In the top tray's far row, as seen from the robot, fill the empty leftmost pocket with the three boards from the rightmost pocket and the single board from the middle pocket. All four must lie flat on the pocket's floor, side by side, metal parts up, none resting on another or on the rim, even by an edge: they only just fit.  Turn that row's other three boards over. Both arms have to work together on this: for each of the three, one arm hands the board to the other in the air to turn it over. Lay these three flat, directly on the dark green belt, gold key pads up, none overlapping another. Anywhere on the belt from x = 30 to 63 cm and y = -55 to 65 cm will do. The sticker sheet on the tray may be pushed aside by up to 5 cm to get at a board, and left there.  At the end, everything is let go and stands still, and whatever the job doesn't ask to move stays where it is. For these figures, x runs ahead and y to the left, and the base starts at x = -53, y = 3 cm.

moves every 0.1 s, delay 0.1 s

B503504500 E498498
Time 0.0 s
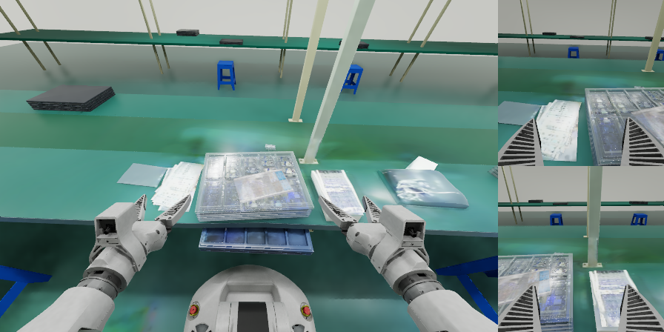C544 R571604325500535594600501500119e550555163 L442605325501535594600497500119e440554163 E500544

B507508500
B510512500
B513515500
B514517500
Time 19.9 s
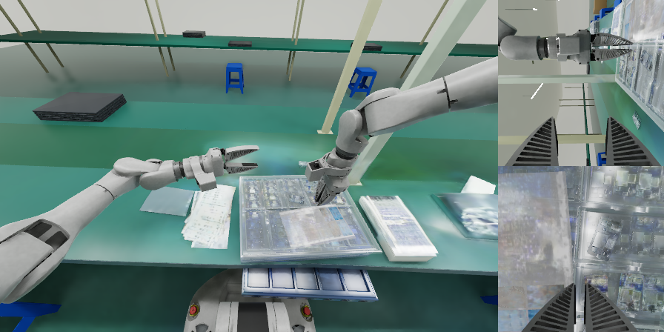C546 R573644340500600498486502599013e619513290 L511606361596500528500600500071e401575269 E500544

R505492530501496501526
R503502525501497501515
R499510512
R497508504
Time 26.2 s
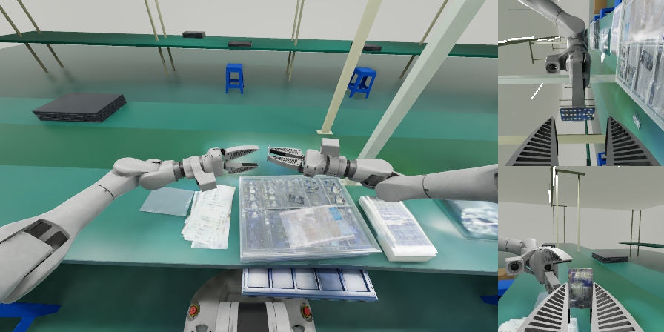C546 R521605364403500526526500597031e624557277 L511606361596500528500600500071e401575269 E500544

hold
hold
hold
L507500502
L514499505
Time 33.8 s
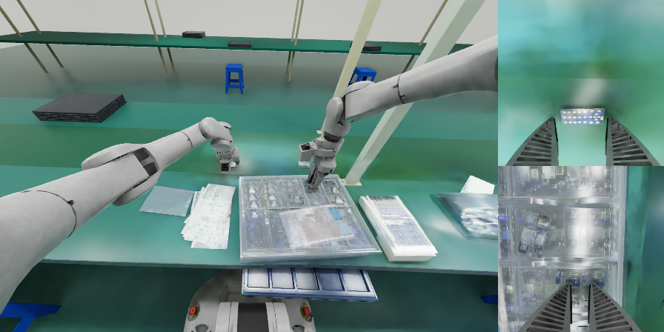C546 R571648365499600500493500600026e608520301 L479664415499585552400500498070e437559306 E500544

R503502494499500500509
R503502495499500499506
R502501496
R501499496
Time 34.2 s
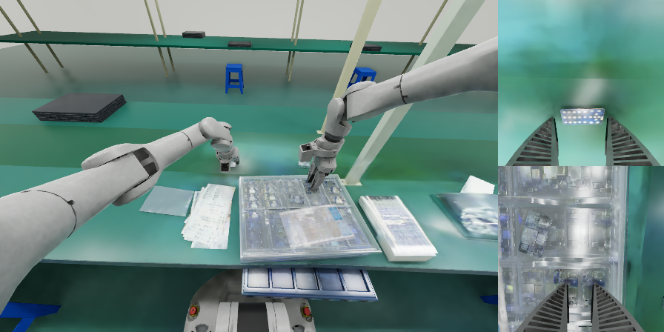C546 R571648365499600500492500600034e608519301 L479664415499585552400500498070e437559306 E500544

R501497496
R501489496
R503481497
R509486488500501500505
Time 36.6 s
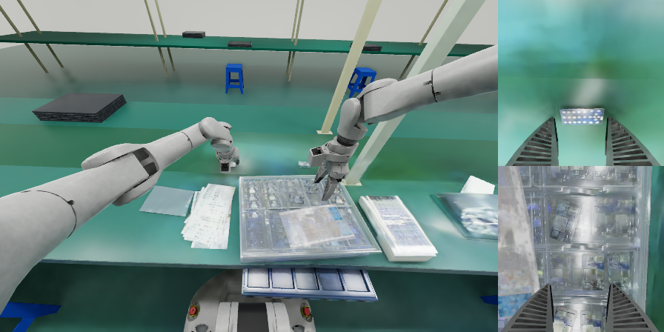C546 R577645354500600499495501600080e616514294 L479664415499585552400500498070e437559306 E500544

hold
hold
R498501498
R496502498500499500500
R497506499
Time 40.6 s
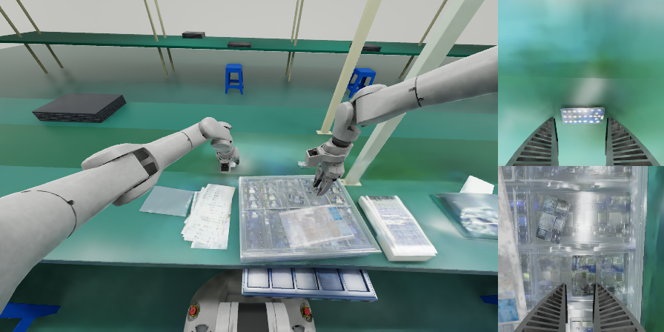C546 R577648359501600500494500600038e613517297 L479664415499585552400500498070e437559306 E500544

R499493500
R499496500
R499498499
hold
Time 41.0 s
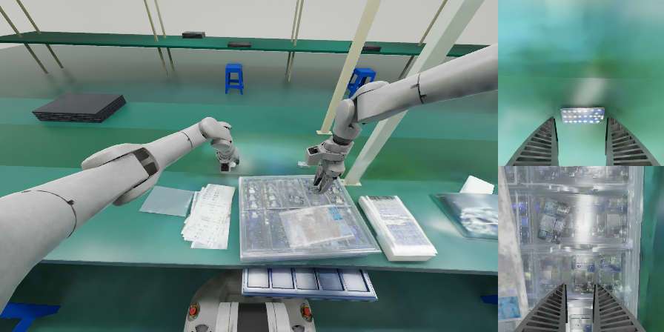C546 R576646359500600500494500600038e613517297 L479664415499585552400500498070e437559306 E500544

hold
hold
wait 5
R499493502
R497485504
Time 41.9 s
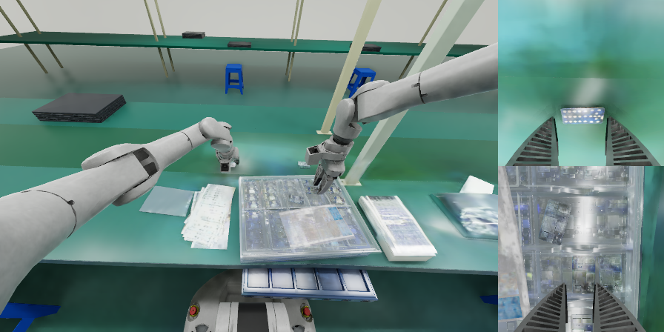C546 R576645358500600499494501600038e612516297 L479664415499585552400500498070e437559306 E500544

R489489515500499501495
R482497523500499501495
R485508516500499500492
R492516505500499500495
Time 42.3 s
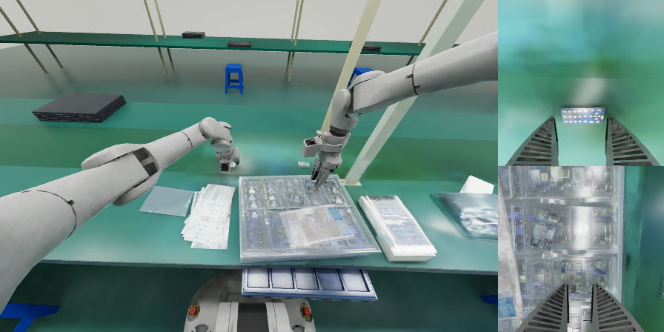C546 R572643364500600499494501600029e610517299 L479664415499585552400500498070e437559306 E500544

R496512501
R497505502
R496501503
R496501503
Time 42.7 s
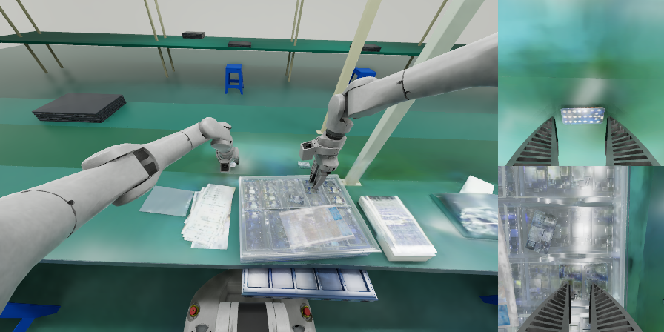C546 R572645364500600499494501600028e608518300 L479664415499585552400500498070e437559306 E500544

R498501502
hold
hold
hold
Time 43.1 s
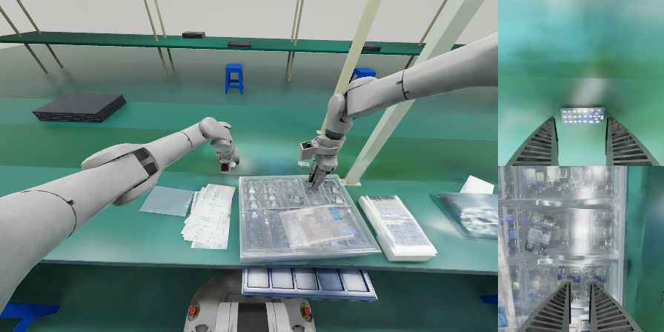C546 R571645364500600499493501600028e608518301 L479664415499585552400500498070e437559306 E500544

R499505502
R499509503
R499509501
R500507500
R501504500
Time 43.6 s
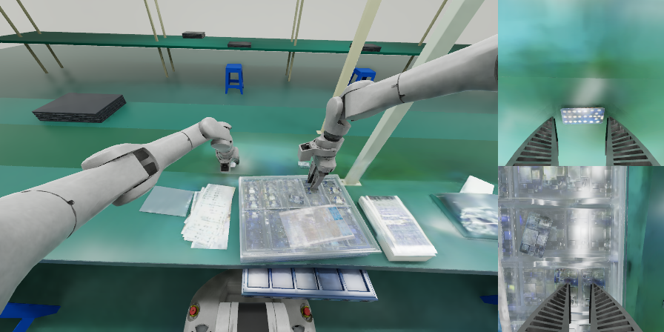C546 R571648365500600499493501600028e608520301 L479664415499585552400500498070e437559306 E500544

R503503500
R503502499500499500505
R503502497500499500505
R503502496500499499508
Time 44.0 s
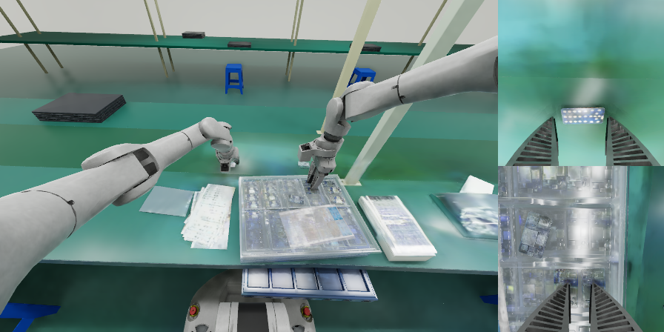C546 R571648365499600500493500600029e608520301 L479664415499585552400500498070e437559306 E500544

R503502496499500499507
R502502496499500499505
R502502495
R502499495
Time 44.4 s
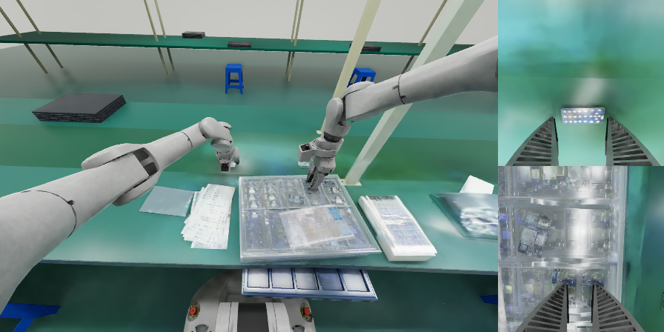C546 R571648365499600500492499600034e608519301 L479664415499585552400500498070e437559306 E500544

R501497495
R501489495
R503482496
R504487488
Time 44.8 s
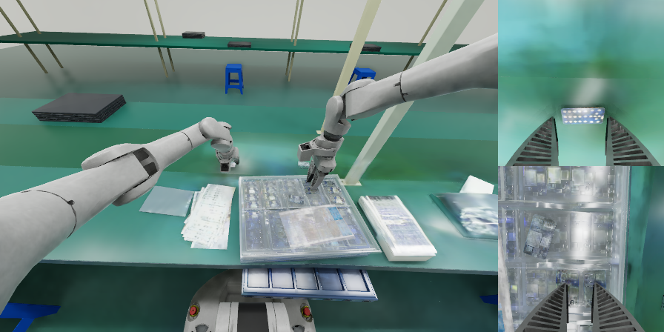C546 R570644364500600500491500600035e609518300 L479664415499585552400500498070e437559306 E500544

R505496478
R504506483
R503511494
R503509498
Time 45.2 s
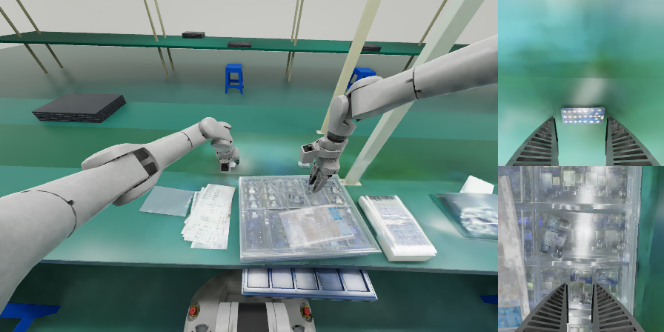C546 R571645359500600500492500600035e611516298 L479664415499585552400500498070e437559306 E500544

R503505497
R503502499
R503502499
R503502499
R503501499
R503501499
R502501499
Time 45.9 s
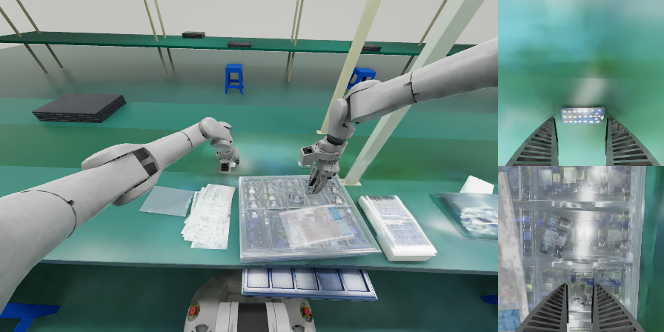C546 R571646358500600499492501600035e611516298 L479664415499585552400500498070e437559306 E500544

hold
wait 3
R506493502500501501500
R511484504500502501500
R509495505
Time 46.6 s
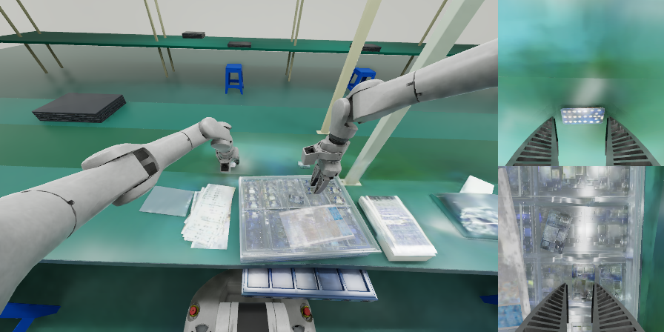C546 R574644358500600499494501600035e612516297 L479664415499585552400500498070e437559306 E500544

R506511506
R503513502
R501507500
R499502501
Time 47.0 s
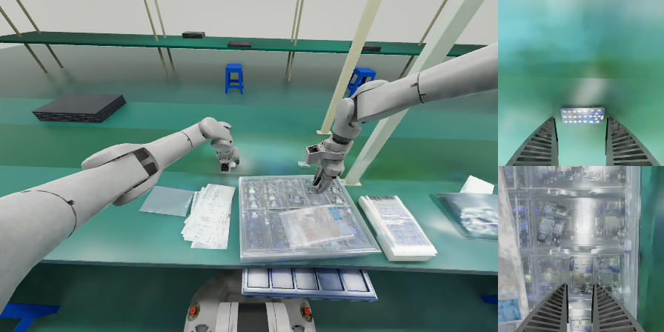C546 R576646359499600499495501600035e613517297 L479664415499585552400500498070e437559306 E500544

R499501501
hold
hold
R500504501
R500508501
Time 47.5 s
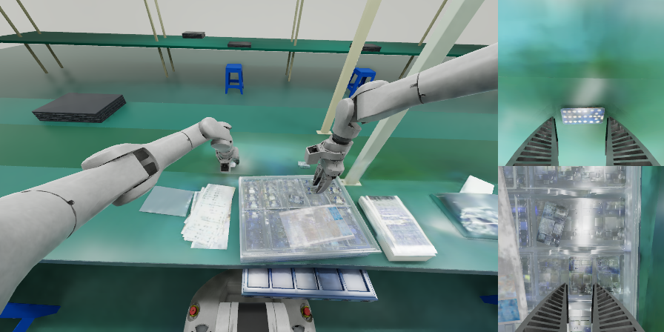C546 R576647359499600499494501600035e613517297 L479664415499585552400500498070e437559306 E500544

R500508501
R499506500500499500500
R499503501
R499502501
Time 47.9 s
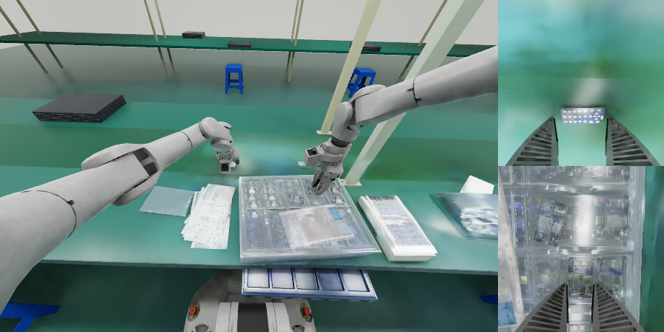C546 R576649359499600499493501600035e612518297 L479664415499585552400500498070e437559306 E500544

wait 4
R500502500
R500503500
R499502500
R499502500
R500502500500500500495
R500503500500500500495
R500502500500500500495
R500500500500500500492
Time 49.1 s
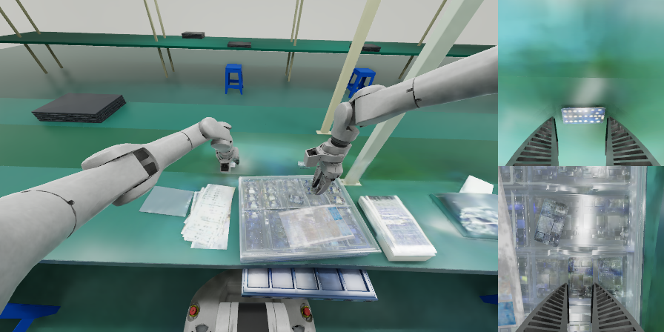C546 R575649359499600499493501600032e612518297 L479664415499585552400500498070e436558306 E500544

R500487500500500499492 L500489500
R501475500500500499495 L500478500
R496463502500501504506 L506462492499501493500
R492457502501502508500 L511454484498502486500
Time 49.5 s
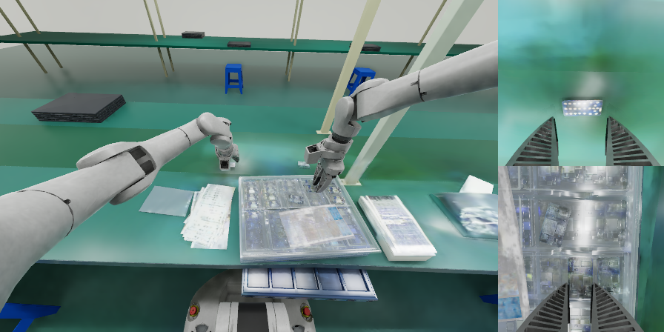C546 R575641359498600499493501600031e615516294 L481655414503585552400504498070e430558303 E500544

R476461503502504519500 L513460471497504478500
R463466504503506529500 L517469461496505471500
R458473505504507535500 L516475456495505469500
R458477506504507535500 L515477455494504470500
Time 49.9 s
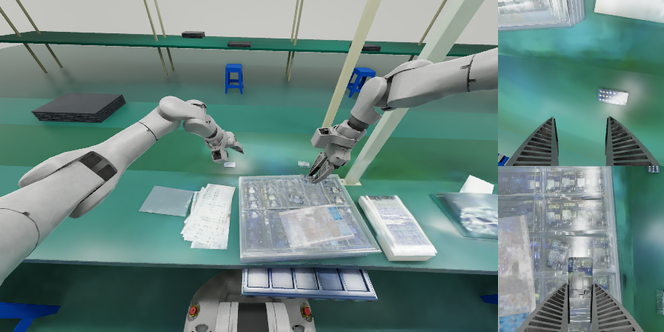C546 R560627360459591504500495600031e625520283 L490635400543577547412547504070e411561291 E500544

R459482504503507535500 L517477455494504470500
R460484504503507535500 L519476455494505469500
R461485503503507535500 L519477455494505468500
R461486502503507534500 L519476456494505468500
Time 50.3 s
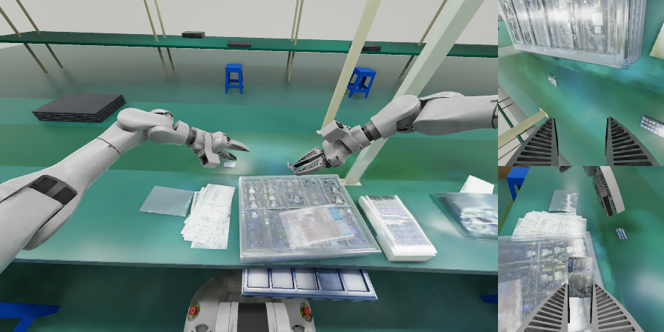C546 R544619362425565512510493599031e630532276 L498623385573555540438578506070e402564280 E500544

R462488501503506534500 L519476456494504469500
R462489500502506534500 L521474456493504468500
R464493499502505532500 L520476458494505470500
R465495497501504529500 L519478462494504472500
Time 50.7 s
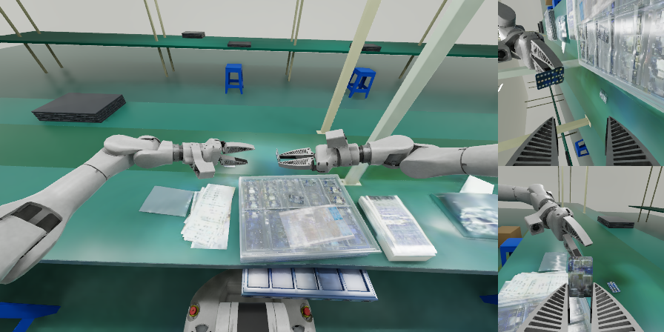C546 R529610365405522523522496597031e628548275 L506611369593520531478598503070e400571272 E500544

R472500494500503521500 L514484473496503480500
R479503494500502515500 L510491480497502486500
R490501497500501508500 L505495491498501493500
R496502497 L502500496e500499501
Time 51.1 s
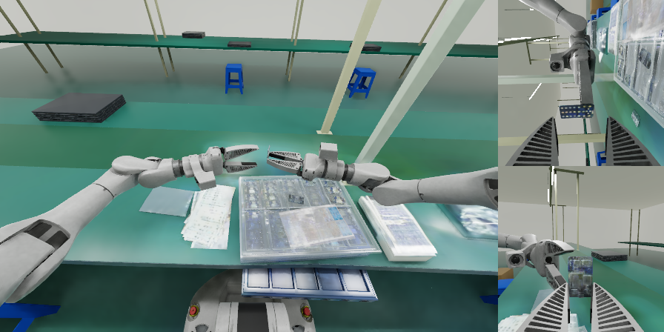C546 R521610364403500526526501597031e622561277 L511606361596501528499600499070e401575269 E500544

hold
R500498501 L499498502
R500498501 L500497502
R500498501 L501498501
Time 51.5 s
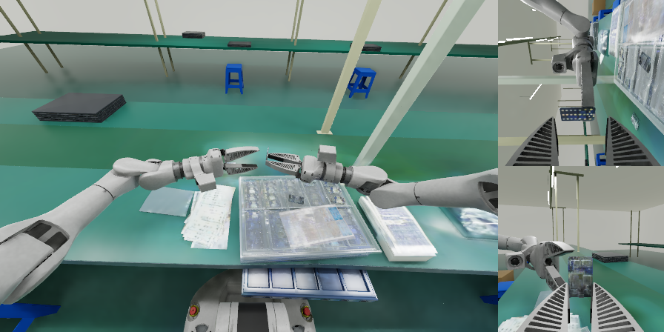C546 R521610364403500526526501597031e622562277 L511606361596501528499600499070e401575269 E500544

R500498501 L501499501
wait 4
L507499503
L514498506501500500500
L520498507
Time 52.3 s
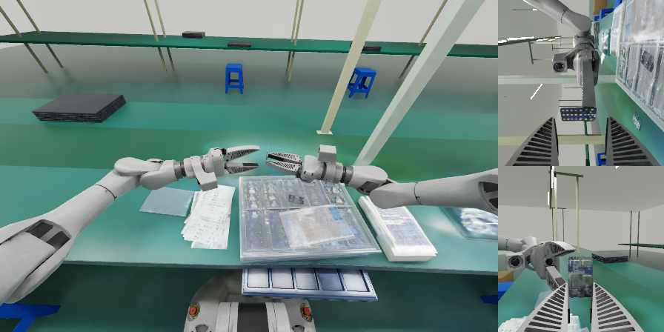C546 R521609364403500526526501597031e622562277 L514605362596500528500600500070e403576270 E500544

L522498508502500500500
L519498506
L515499505
L507501503
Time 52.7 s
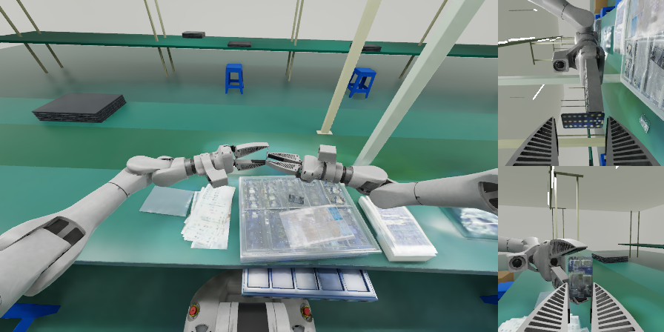C546 R521609364403500526526501597031e622562277 L521604364596499528500600501070e406578272 E500544

L503501502
L500503501500500500495
L500503500500500500495
L500503500500500501492
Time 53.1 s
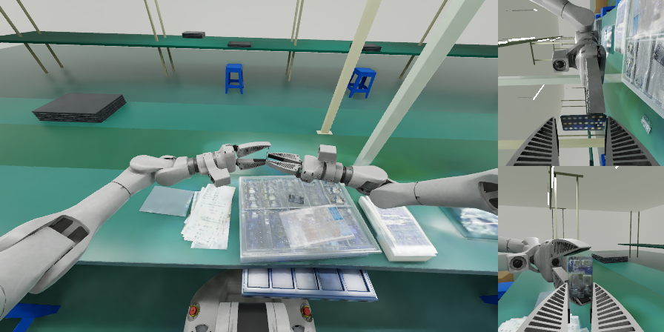C546 R521609364403500526526501597031e622562277 L521604365596499528500600501065e406578273 E500544

L500502500500500501492
L500501500500500500492
L500500500500500500492
L499500500500500500495
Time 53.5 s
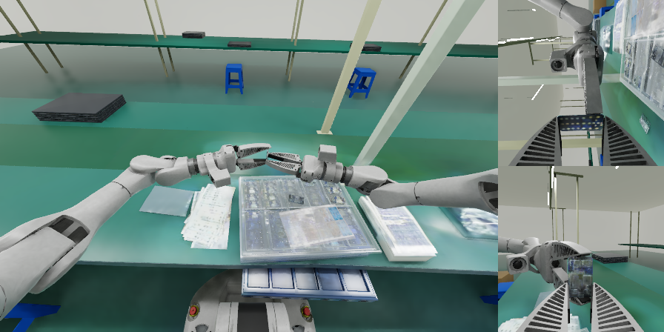C546 R521609364403500526526501597031e622562277 L521605365596500528500600501060e406578273 E500544

R500501501500500500514 L499500500500500500495
R500501501500500500511 L500500500500500500506
R512502498500499499507 L489502499500500501500
R523502494 L478504498500500503500
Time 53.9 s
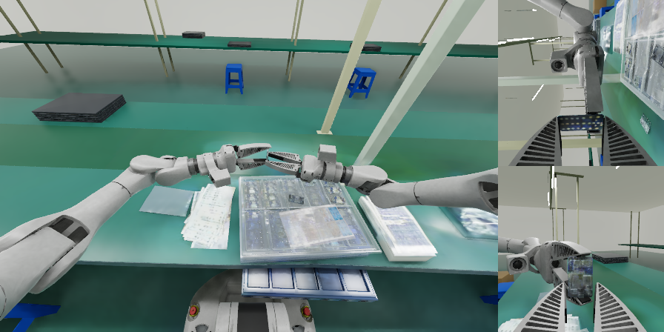C546 R521609363403500525525500597041e623560277 L520604365596500528500600502060e405577273 E500544

R534510499500497486531 L467517511501498514500
R538517504500494474531 L463528525503496524500
R539511514501493469517 L459529535505496529500
R536509517501493468500 L457528539505495531500
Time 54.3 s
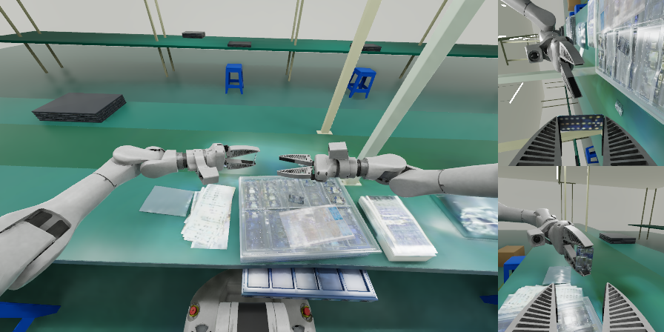C546 R535616362405528516515495599070e626550277 L506614371591525532472596504060e401570274 E500544

R535509518502493468500 L457529540505495531500
R534509518502492468500 L458528540505495531500
R533510516501492468500 L457528540505495532500
R532511513501491467500 L457526541506495531500
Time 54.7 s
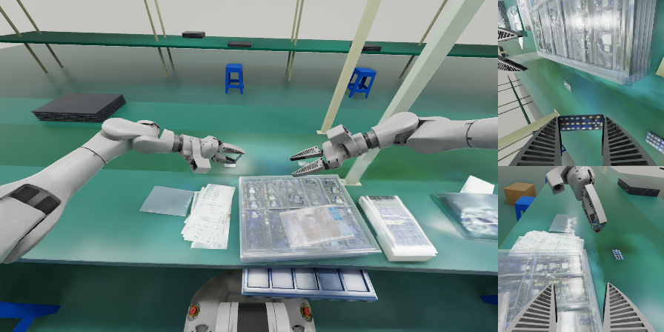C546 R549623367426567507500490600070e626534282 L488628386569561539432574504060e400562280 E500544

R532512512501491467500 L459525541506496531500
R532512512501491467500 L461526540505496531500
R532514511500490467500 L461524541505495530500
R532514511500490467500 L462524541505495530500
